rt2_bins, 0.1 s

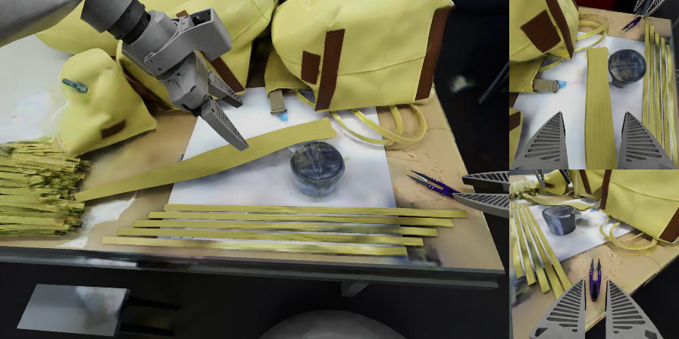R 516 -171 34, 43 65 -63, 83 -56 0, 36. L 601 258 120, 11 -41 -91, -97 -24 -1, 106. Camera 244 131 512, 53 17 -83, 12 -98 -13

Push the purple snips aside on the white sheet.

0 128 128 126 128 128 128 180 128 128 128 128 128 128 31
